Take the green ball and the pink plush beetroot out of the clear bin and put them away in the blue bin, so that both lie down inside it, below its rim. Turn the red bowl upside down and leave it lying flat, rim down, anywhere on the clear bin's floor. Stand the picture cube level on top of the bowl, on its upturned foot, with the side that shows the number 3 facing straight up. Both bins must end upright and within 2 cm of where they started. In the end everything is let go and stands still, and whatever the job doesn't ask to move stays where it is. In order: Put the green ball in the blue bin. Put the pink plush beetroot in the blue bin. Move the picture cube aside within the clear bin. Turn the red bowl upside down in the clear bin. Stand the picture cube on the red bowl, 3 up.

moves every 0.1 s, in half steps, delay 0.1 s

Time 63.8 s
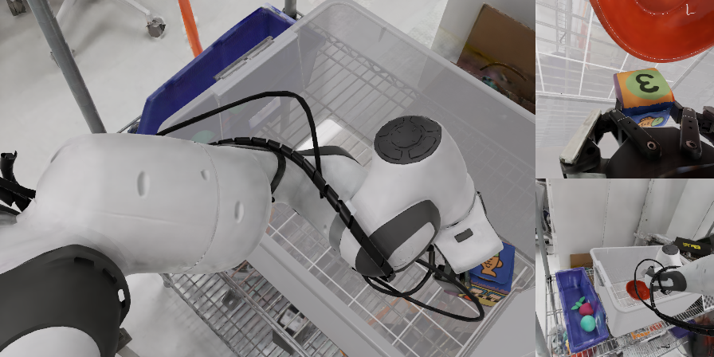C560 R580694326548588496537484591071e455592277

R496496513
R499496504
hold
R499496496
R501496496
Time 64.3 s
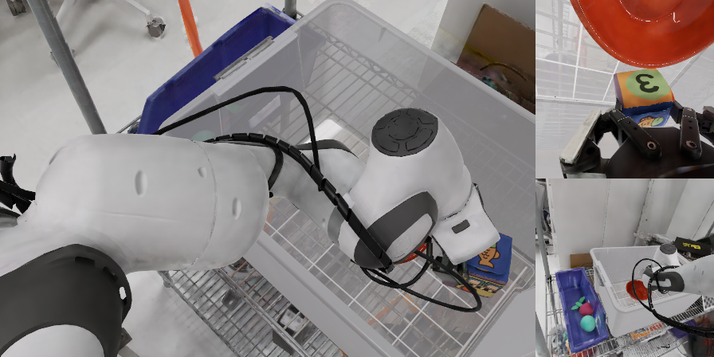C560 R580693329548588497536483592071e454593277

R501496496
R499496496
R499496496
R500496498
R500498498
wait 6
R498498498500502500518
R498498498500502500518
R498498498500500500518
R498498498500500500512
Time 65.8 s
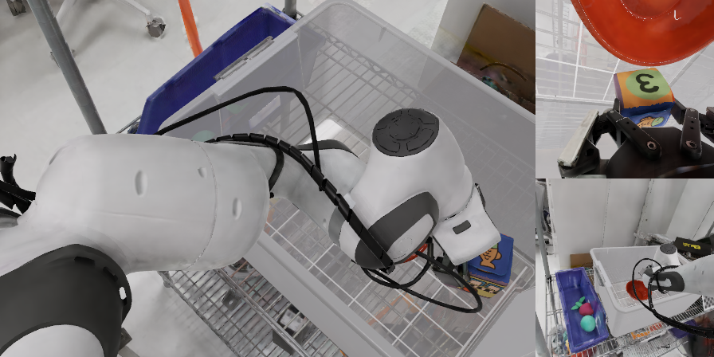C560 R580693329548588497537483591080e454593277

hold
hold
hold
hold
hold
hold
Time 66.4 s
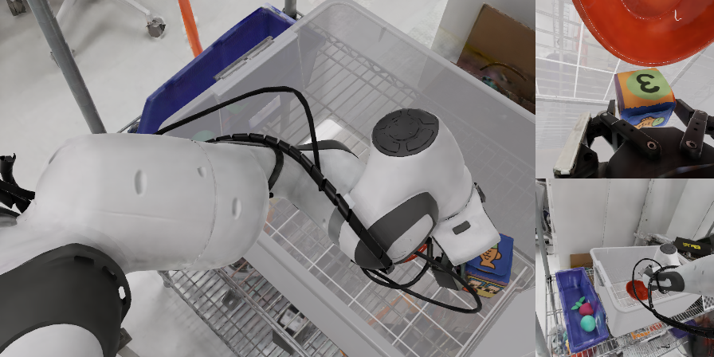C560 R580693328548588497537483591088e454593277

hold
hold
R500480500
R500460502
R500430502
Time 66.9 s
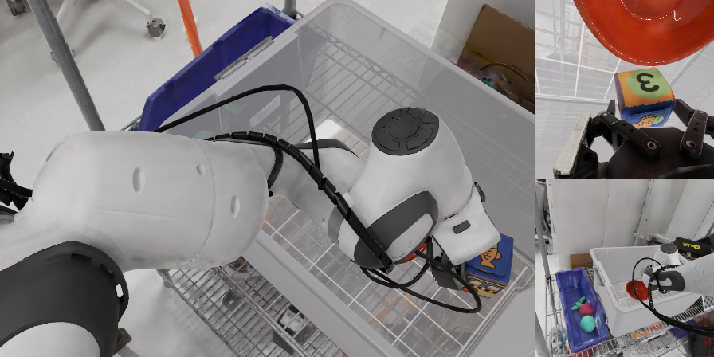C560 R580692328548588497537483591088e454591278

R500410500
R484414503493486505500
R469428508486472511500
R452456513480460514500
R441480521479452516500
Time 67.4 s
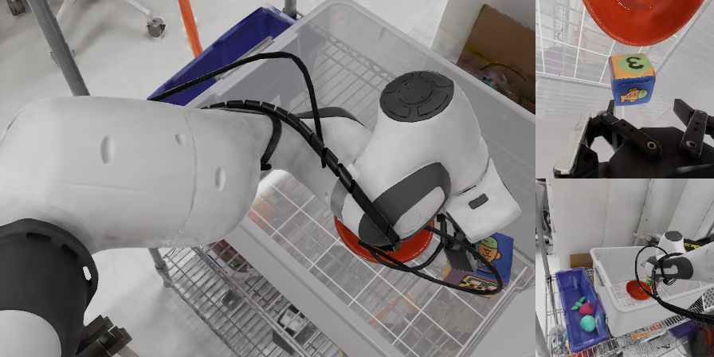C560 R579678330548588498532484593088e452583277

R433496524477448516500
R432504527477448516500
R434504526476446515460
R434502526478446514460
R436500526478446514460
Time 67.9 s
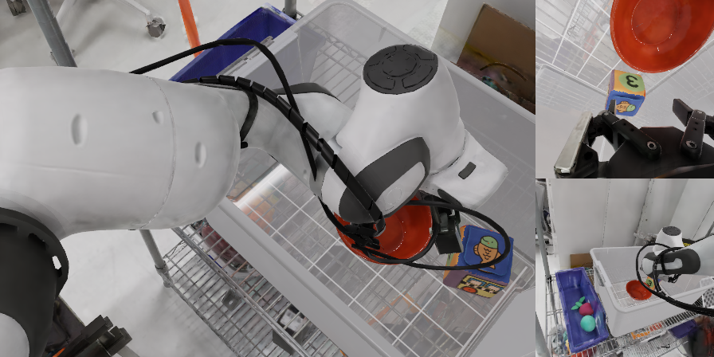C560 R568677336540592500503498600081e449575277

R436500526478446514463
R438498526478446514472
R440496525480446514482
R442496525480448512491
R442496525480448512500
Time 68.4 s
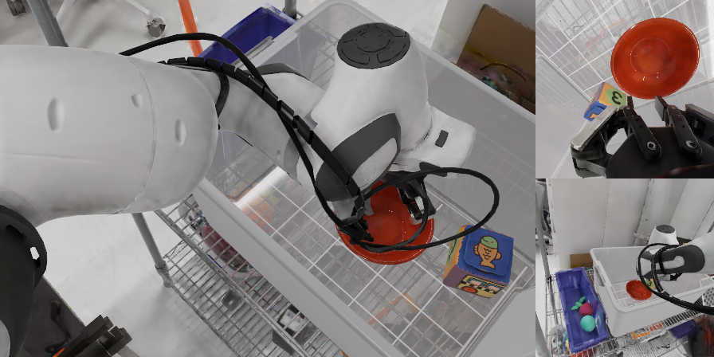C560 R554678343532595500471509595039e447571277

R444496525480446512500
R445494524480446512500
R447494524480446512500
R449494524480448512500
R454494525480448512500
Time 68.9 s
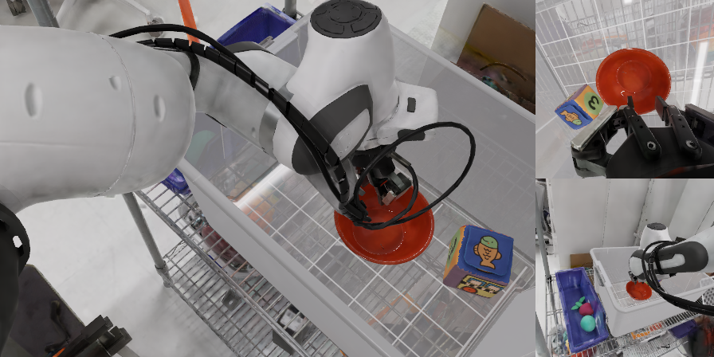C560 R541679349524597498442516580039e445568277

R458496524482448511500
R479494518487462508500
R489498516489464506500
R497502515489466506500
R499504514489468506500
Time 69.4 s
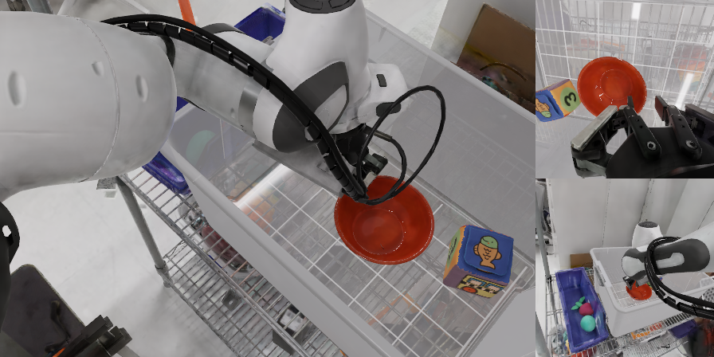C560 R531680353517598495422517560039e443567277

R508502513492476503500
R520508511494484501500
R530514507496488501500
R534520506498490500500
R536524506498492498500
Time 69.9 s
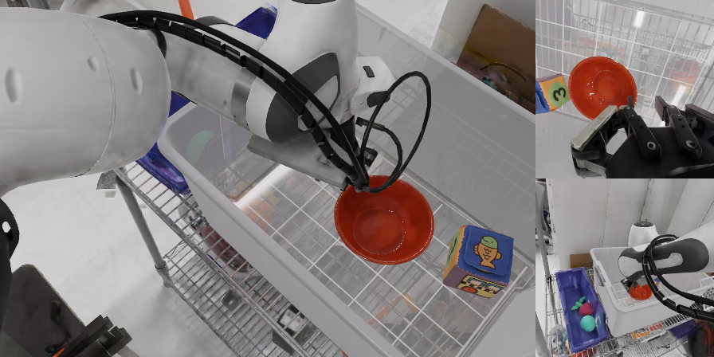C560 R527681353515599492415517550039e443568277

R536526508498492498500
R534524510498492498500
R535518512500494498500
R534512510
R534508510
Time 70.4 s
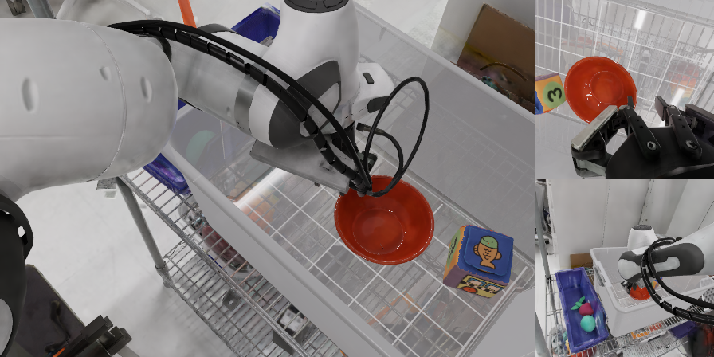C560 R527684353514599492413516547039e444570278

R534506510
R534506510
R534506508
R532504510
R527496515
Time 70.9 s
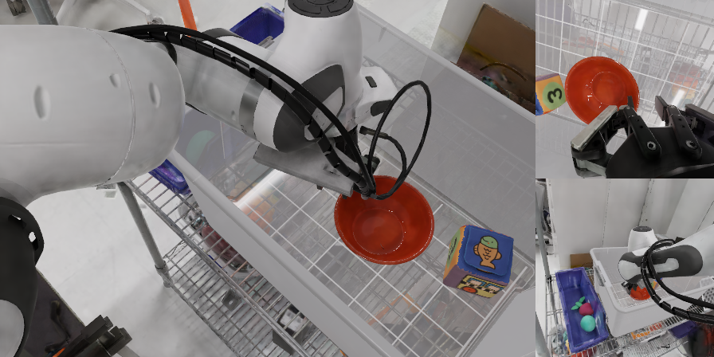C560 R528686352514599491413517546039e445571278

R518488519
R507484517
R500486512
R497492505
R496498499
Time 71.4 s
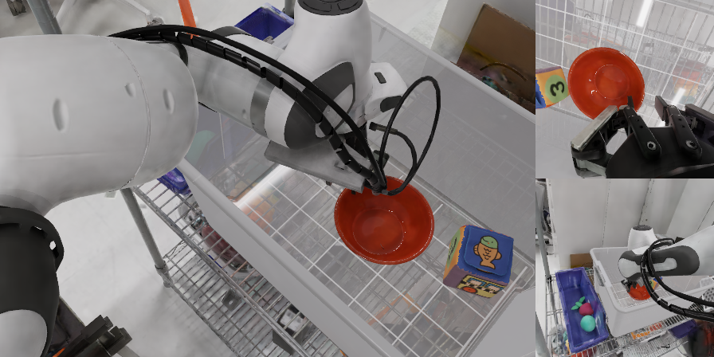C560 R531685355515599492413517546039e447574278

R497500496
R497502494
R497500494
R497500496
R497500496
R497500496
R497500494
R497500494
R499500496
hold
R500496498
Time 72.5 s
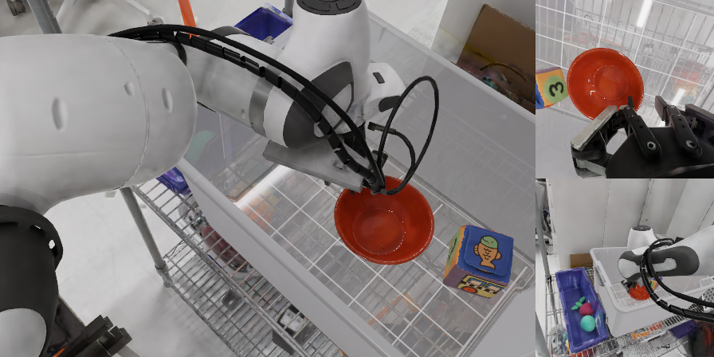C560 R531685354515599492413517546039e447574278

R500496500
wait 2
R504526497
R509550494
R513566494
R518572497
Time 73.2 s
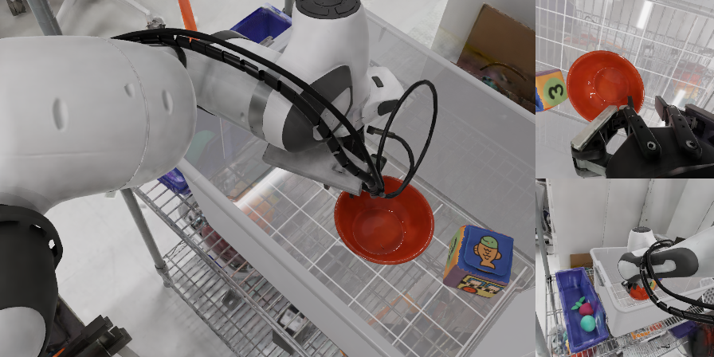C560 R531687353515598491413517546039e447574278

R519570503
R520560507
R520548511
R521536514
R521530516
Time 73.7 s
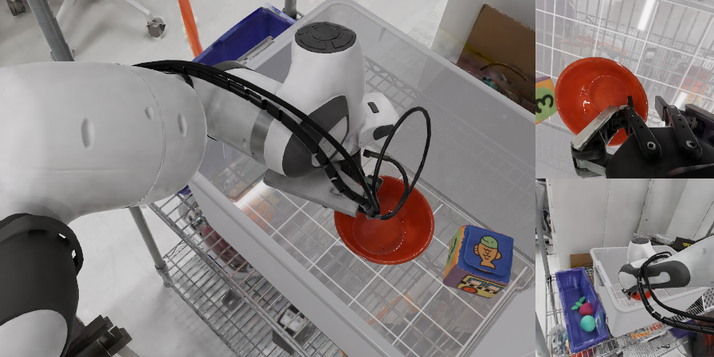C560 R531697351515598490413518545039e448579279

R522530518
R522530518
R521534516
R521534516
R519528517506500499461
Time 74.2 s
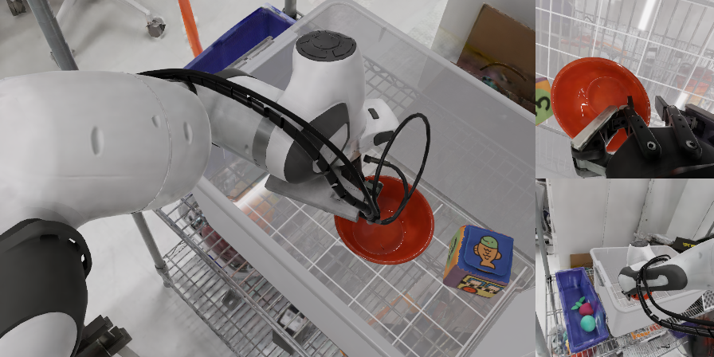C560 R532700350515598490413518545039e449581279

R518522519506500499461
R518516519506500499463
R516514519504500499473
R515514518504500499482
R506524511503502504486
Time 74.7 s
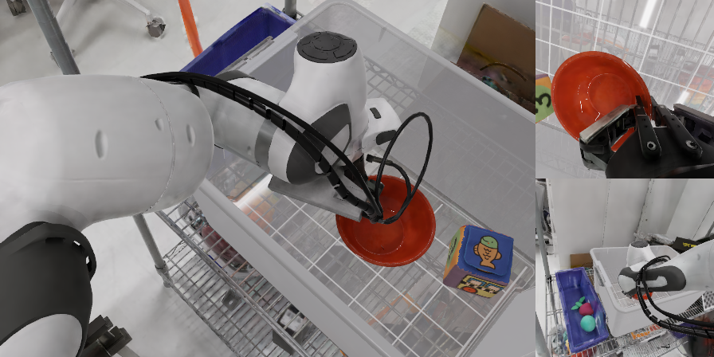C560 R533700351516598490413519545015e449582279

R499532506503502504488
R497534505501502506489
R497534505501502506489
R497534505
R497534505
R497534505
R497534505
R497534505
R497534505
R497534505
R497534505
R497534505
R497534505
R497534505
R497536505
R497496505
R497458505
R494438509513506516490
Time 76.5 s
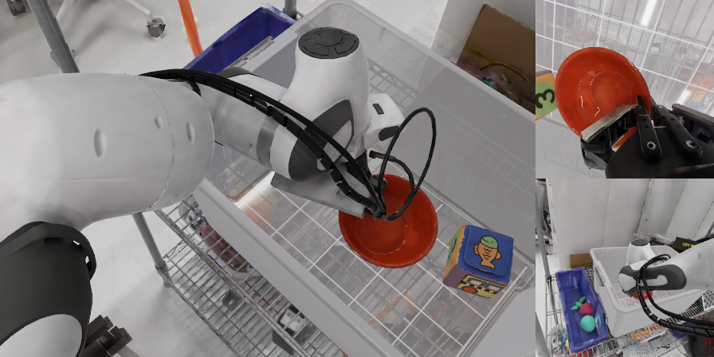C560 R535698352518598491413520545010e449582279

R486428515523510526491
R482438522535514536493
R482444522540516541493
R482452526542516543493
R481456528542514543493
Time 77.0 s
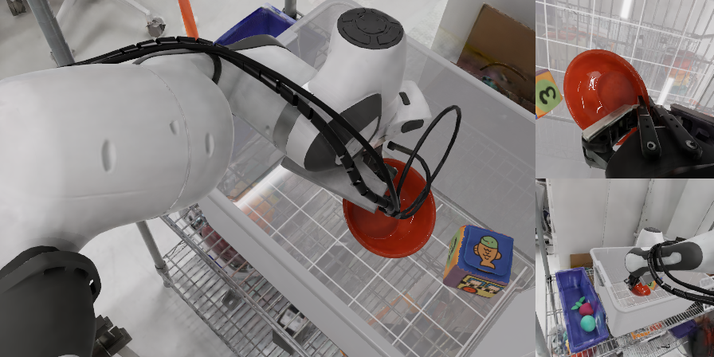C560 R534687355505600505416501553008e453576274

R480460534544514543493
R480460536544514543493
R483458538544514543493
R487454539546514542493
R491450542546514542493
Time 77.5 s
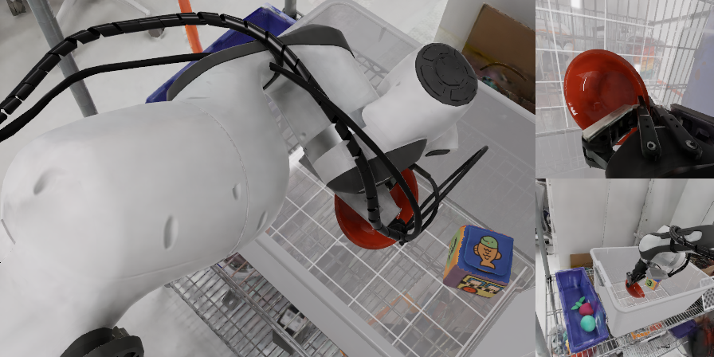C560 R531682360483594529425468558008e461574266

R496450543548516542493
R500454543548516542493
R504456544548516542493
R508458545548514542493
R513456546550516542493
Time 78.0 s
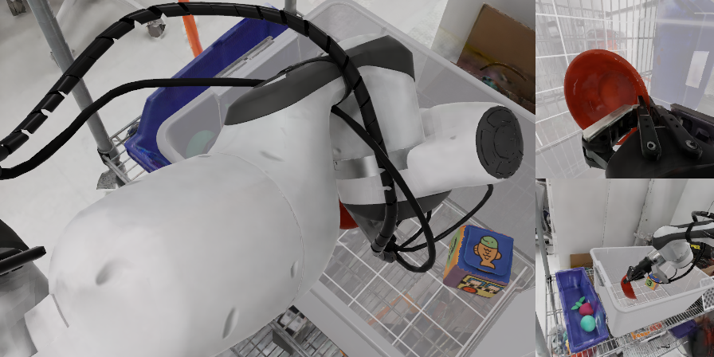C560 R527674365466578553443439554008e467576258

R517454548550516542493
R518452545553516543493
R522450543553516543493
R526448540553516543493
R531452537552516541493
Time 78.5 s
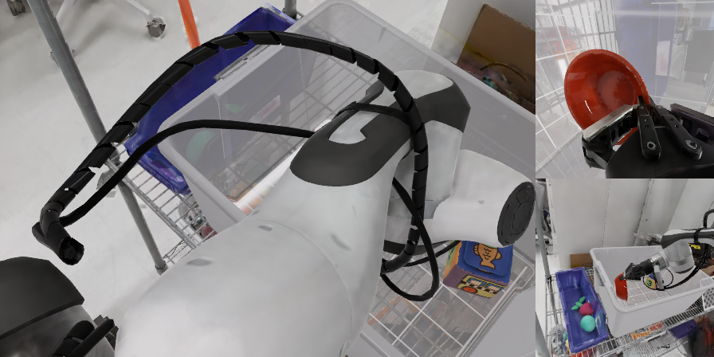C560 R524669372454553571466415541008e472583253

R533454535554516541493
R536476530552516537493
R538494521547516532493
R543498514537514522493
R546502508527512513493
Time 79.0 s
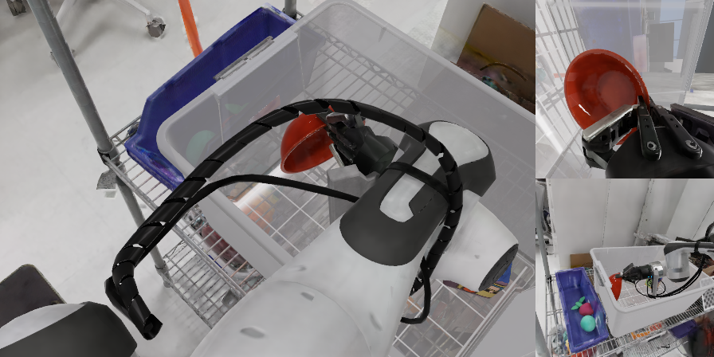C560 R522668377450525583488403523008e476595251

R547496504522510508493
R547492502519508505493
R545494500517508503493
R543494500514508501493
R541500501513508502493
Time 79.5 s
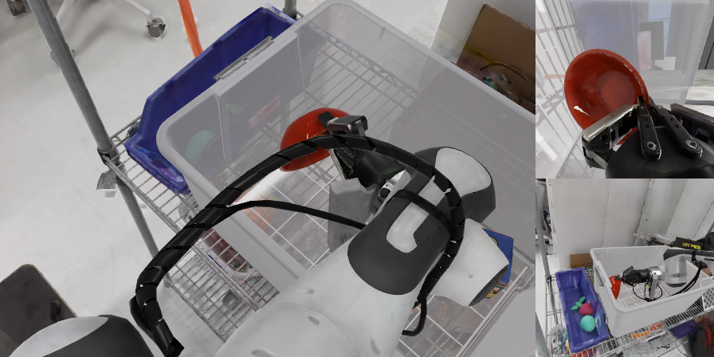C560 R523670377450519584493402517008e476603251

R539506501510508500493
R537512501510508500493
R536512499510508500493
R535512500508508501493
R534512498508508501493
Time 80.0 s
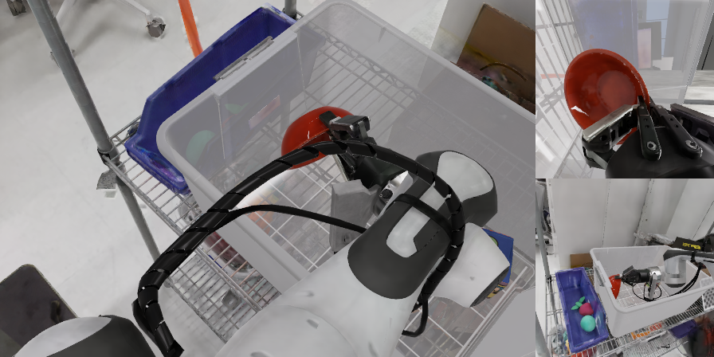C560 R524670378449517585493401515008e475605251

R534512498506510501493
R532512498506510501493
R532512496506510501493
R532512496506508499493
R530512497506508499493
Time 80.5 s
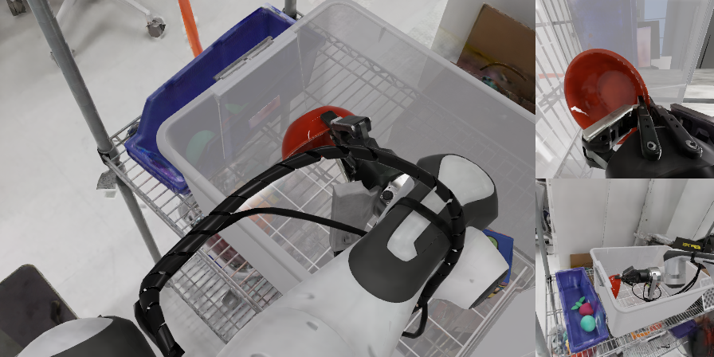C560 R524670378450515585494401514008e475606252

R530512497504508497493
R530512497504508497493
R528512497504508497493
R528512497504508497493
R516512497504508497514
R503512495504508497500
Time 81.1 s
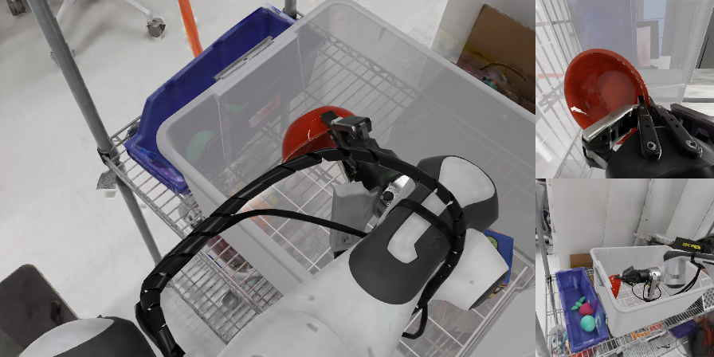C560 R524670378450515585494401514008e475607252

R508512488501508496505
R516506479499506496500
R529506468493506493500
R531514460488506490507
R531514458483506487518
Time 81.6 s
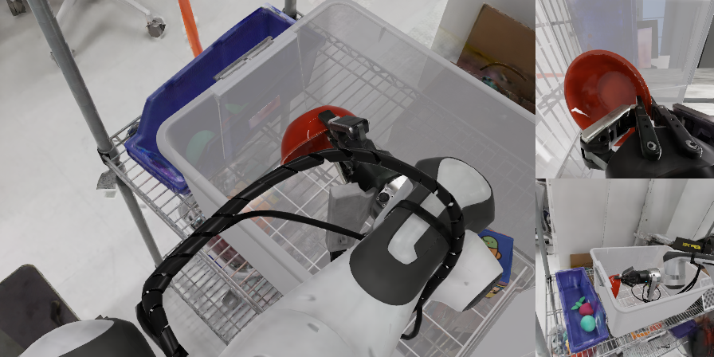C560 R524671378451515586494401514013e476605251

R529510458479504484517
R525502461474502480521
R526494463472502479512
R526498463465502478524
R524502463462502479515
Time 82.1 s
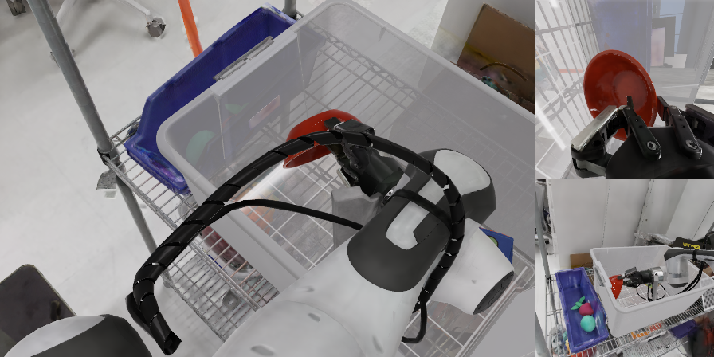C560 R526675374453528584486404525041e476599250

R524510463462504481522
R526516463464504480516
R527524460467504484518
R527532458469504485511
R527542460473504485522
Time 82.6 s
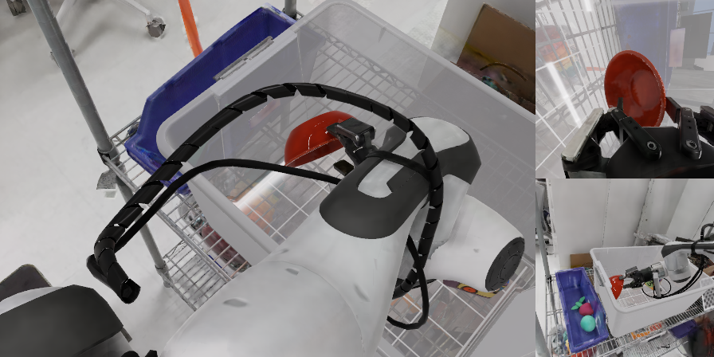C560 R528679370457549576476413542071e474591252

R526550465475504486513
R526566463475504486512
R524572463477504488500
R524580463477504488500
R521576472482504491500
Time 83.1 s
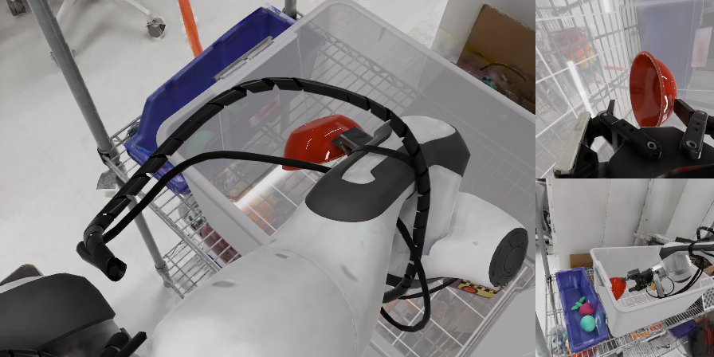C560 R530685366460558571471419551088e473590254

R523554482489506494500
R528536487493506495500
R533522490497506496500
R533514494497506496500
R539510489495504493500
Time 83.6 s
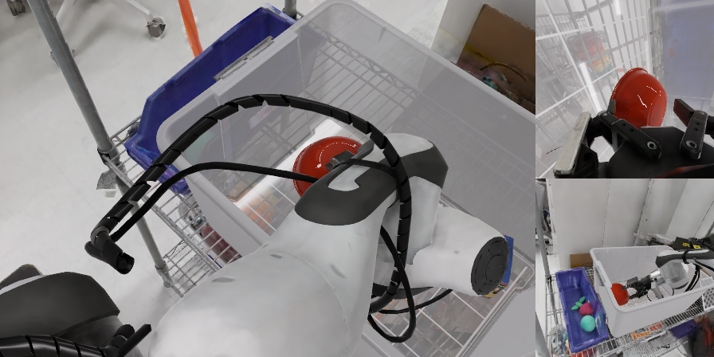C560 R529697361461565566469424557088e473593255

R543506482490504490500
R548502473486504488500
R549498467481506487500
R548490463481506487500
R549486456479506488500
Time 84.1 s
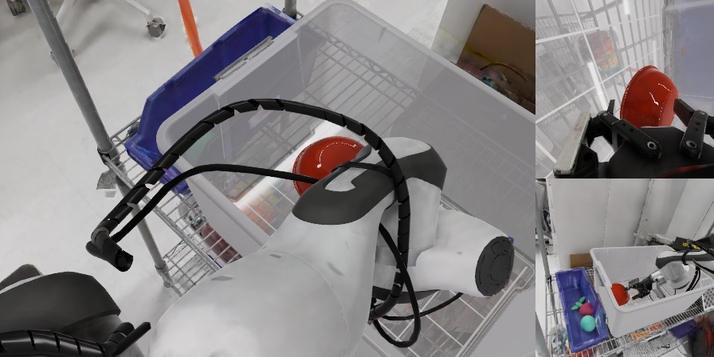C560 R533700357464570561466429561088e473593256

R539462460484504491500
R532440466489504494500
R526406467493504495500
R524382463496504499500
R514402465
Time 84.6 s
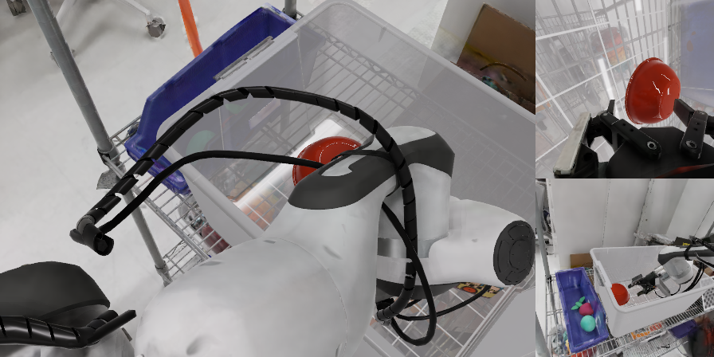C560 R538696354468575557463434566088e472589256

R506430466
R500462469
R497482474
R498488478
R501486484
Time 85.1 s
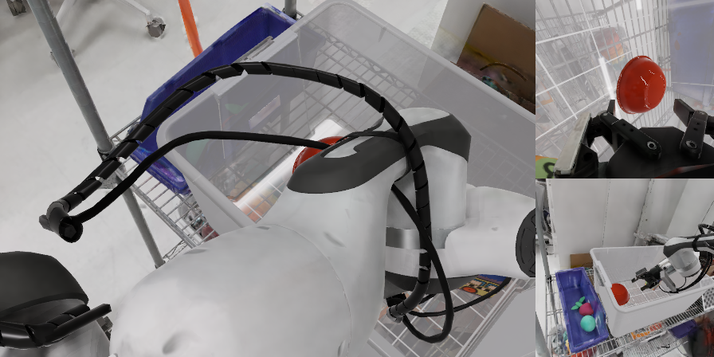C560 R540686351469576557463435567088e471581254

R504484489
R503486495
R502492500
hold
R499504504
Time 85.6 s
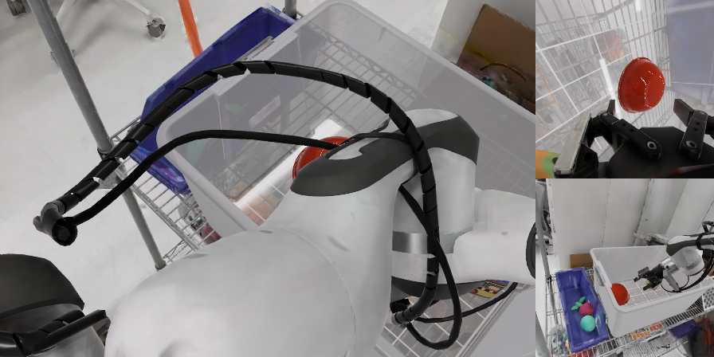C560 R540683349469576557464435567088e471578253

R499504504
R501504504
R501502506
R501502506
R503502506
R503502504
R505502503
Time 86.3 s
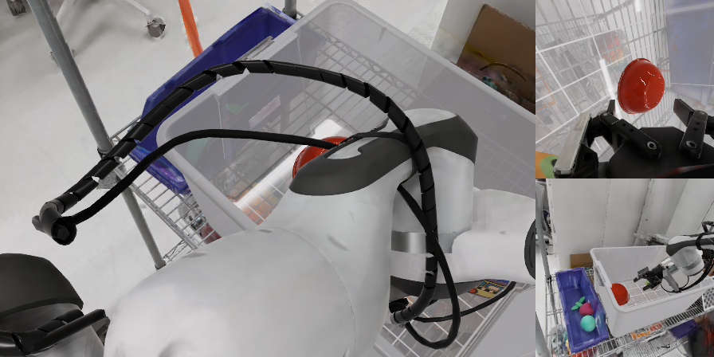C560 R539683349469576557464435567088e471578253

R505502503
R505502503
R505502503
R505502503
R505502503
R505502503
R505502503
R520498496490512492500
R534494488481522487500
R543490482472532483500
R542482474470536481500
R539474466468538479500
R535472459468540479500
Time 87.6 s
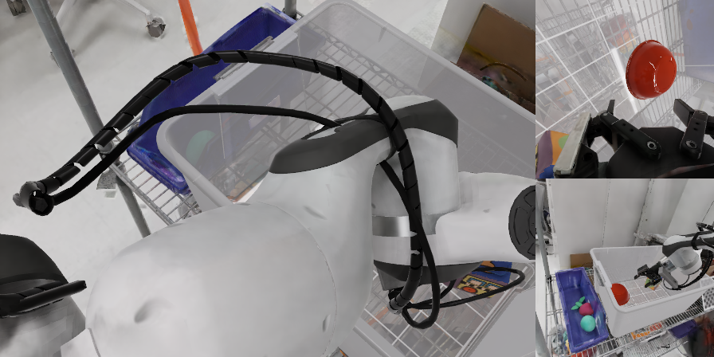C560 R548684349484584552470446578088e469577256

R534472453468540481500
R533472449470542481500
R533472447470542481500
R535472447470544481500
R535472449472544481500
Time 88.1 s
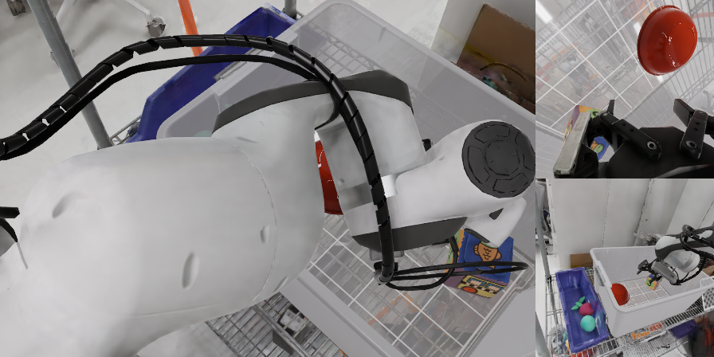C560 R557680345506593537485465592088e462572263

R535470449472544479500
R537470448474544478500
R538470450474544478500
R542474452474544478500
R544478451474544478500
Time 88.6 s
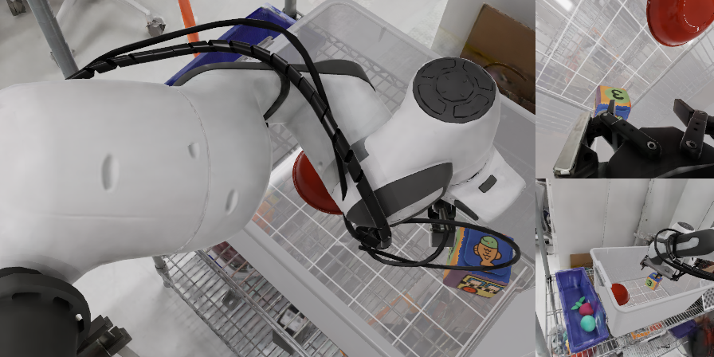C560 R564674340526595516506481598088e454571271

R546484453472542479500
R549486458472542479500
R552494462474540478500
R549502467476538480500
R543508470479532484500
